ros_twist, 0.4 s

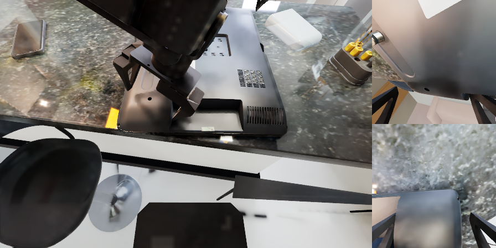R 792 -143 40, 31 -12 -94, -7 -99 10, 100. L 419 89 50, -7 42 -90, -44 -83 -35, 100. Base. Camera 218 24 308, 50 0 -87, 0 -100 0

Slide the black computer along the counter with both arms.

right_twist: {linear: {x: -0.003, y: 0.000, z: 0.000}, angular: {x: 0.01, y: 0.01, z: -0.04}}
right_gripper: {position: 0.099}
left_twist: {linear: {x: 0.003, y: 0.012, z: 0.000}, angular: {x: -0.03, y: -0.01, z: 0.00}}
left_gripper: {position: 0.099}
cmd_vel: {linear: {x: 0.000, y: 0.000}, angular: {z: -0.003}}
